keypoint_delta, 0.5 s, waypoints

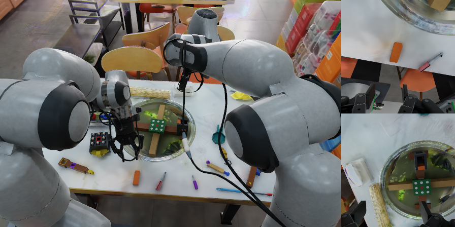R 60 683 735, -15 98 15, -29 10 -95, 89. L -166 822 433, 12 78 -61, 99 -2 17, 50. Camera 952, 0 78 63, 100 0 0

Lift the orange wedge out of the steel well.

R499501501501500505498500496 L532528458470522511459519542
